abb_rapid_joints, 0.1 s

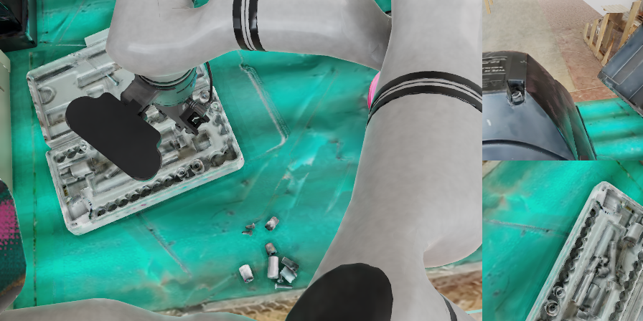R joints 63 92 -138 -87 -119 -70 117, 370 -63 98, 22 15 -96, 69 68 26, 18. L joints -52 -110 54 111 163 105 -179, 524 219 368, 81 -13 -57, -16 -99 0, 62. Camera -31 -198 850, 40 8 -91, -11 -99 -13
T_ROB_R: MoveAbsJ [62.5,91.8,-138.3,-87.0,-119.2,-69.7,117.5], vmax, fine, tool0;
T_ROB_R: g_MoveTo 18.5;
T_ROB_L: MoveAbsJ [-52.3,-110.1,54.4,111.2,162.6,105.3,-178.6], vmax, fine, tool0;
T_ROB_L: g_MoveTo 62.0;

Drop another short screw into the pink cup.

T_ROB_R: MoveAbsJ [59.4,87.9,-141.2,-95.2,-116.0,-73.4,113.3], vmax, fine, tool0;
T_ROB_R: g_MoveTo 18.8;
